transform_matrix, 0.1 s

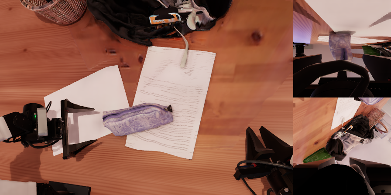R 210 -224 170, 80 49 -35, -15 73 67, 29. L 223 218 64, 23 -91 -35, 97 25 -2, 88. Camera 150 -250 744, 20 40 -89, 9 -92 -39
right matrix: -0.583 -0.148 0.799 0.210 0.484 0.726 0.488 -0.224 -0.652 0.671 -0.352 0.170; gripper: 0.029
left matrix: -0.107 0.967 0.232 0.223 0.336 0.254 -0.907 0.218 -0.936 -0.019 -0.352 0.064; gripper: 0.088

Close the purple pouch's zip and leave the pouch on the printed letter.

right matrix: -0.594 -0.134 0.793 0.211 0.514 0.695 0.502 -0.224 -0.619 0.706 -0.344 0.171; gripper: 0.028
left matrix: -0.089 0.973 0.211 0.222 0.315 0.228 -0.921 0.214 -0.945 -0.016 -0.327 0.057
